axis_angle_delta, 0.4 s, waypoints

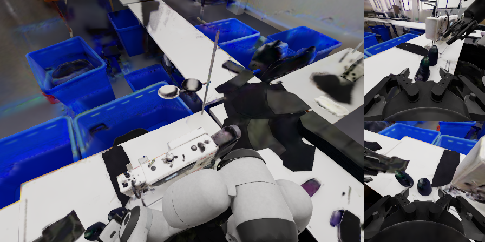R 304 261 171, 55 31 -77, 49 -87 -1, 85. L 291 479 153, 51 -72 -47, -81 -58 0, 85. Camera 149 0 1004, 52 -27 -81, -46 -89 0

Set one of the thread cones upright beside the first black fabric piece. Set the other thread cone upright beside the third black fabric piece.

right position: -0.1 -0.1 0.5; rotation: 0.05 -1.00 0.05 0.6; gripper: 8.5
left position: 0.1 -0.1 -0.2; rotation: 0.56 0.61 -0.55 0.9; gripper: 8.5
